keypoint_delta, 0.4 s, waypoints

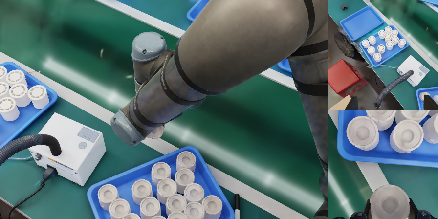R -30 958 604, 1 100 -5, -86 -2 -51, 52. L -367 430 346, -18 88 44, 94 3 33, 87. Camera 1057, 0 82 57, 100 0 0

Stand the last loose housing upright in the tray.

R420521476542432337562434373 L500500500504500502496500498
